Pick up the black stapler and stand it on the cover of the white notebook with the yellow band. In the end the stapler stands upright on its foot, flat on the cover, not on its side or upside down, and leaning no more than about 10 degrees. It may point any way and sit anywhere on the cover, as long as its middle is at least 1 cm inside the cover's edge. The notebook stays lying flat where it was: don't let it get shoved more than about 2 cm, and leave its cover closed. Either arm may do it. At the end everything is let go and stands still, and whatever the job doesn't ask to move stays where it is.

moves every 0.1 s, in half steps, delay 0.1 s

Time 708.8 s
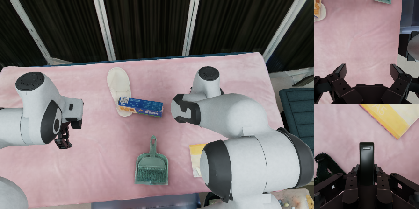C564 R542777373500600499430499429026e547638286 L422731336502600495505495400085e424641221

R546486407
R546488405
R551488398
R541490411
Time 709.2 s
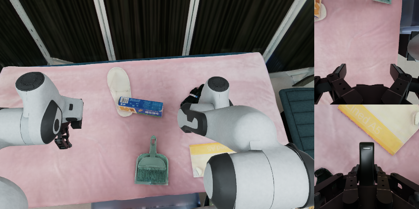C564 R548777363500600498430499429026e548636278 L422731336502600495505495400085e424641221

R542488409
R542488407
R546490399
R539490413
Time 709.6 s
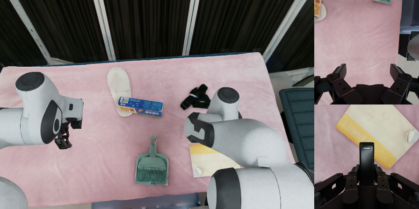C564 R555776352499600498429498429026e549634269 L422731336502600495505495400085e424641221

R539506415
R539520417
R539532417
R530530430
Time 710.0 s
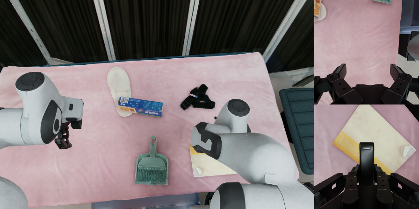C564 R561778343499600499429498430026e549634262 L422731336502600495505495400085e424641221

R518534447
R509536465
R506540474
R506542478
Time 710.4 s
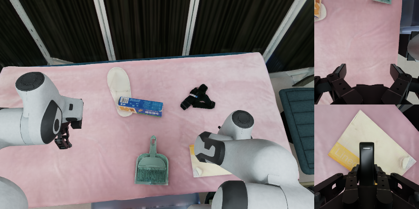C564 R564782337499600500429499430026e550634262 L422731336502600495505495400085e424641221

R506540480
R503530482
R503526484
R501522486
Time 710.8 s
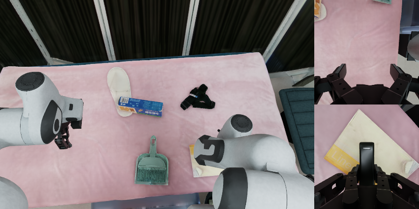C564 R564787336499600500429500430026e551634268 L422731336502600495505495400085e424641221

R501524488
R501524488
R501522488
R499518488
